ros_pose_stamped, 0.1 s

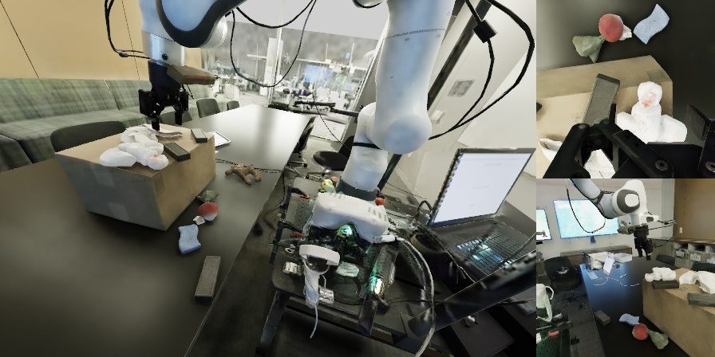R 613 149 410, 13 1 -99, 4 100 2, 81. Camera 193 565 595, 17 -83 -53, -95 -29 15
pose: {position: {x: 0.6135, y: 0.1494, z: 0.4105}, orientation: {x: 0.019, y: 0.998, z: 0.007, w: 0.064}}
gripper: {position: 0.0809}

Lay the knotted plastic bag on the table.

pose: {position: {x: 0.6459, y: 0.1555, z: 0.3973}, orientation: {x: 0.024, y: 0.997, z: 0.002, w: 0.071}}
gripper: {position: 0.0816}
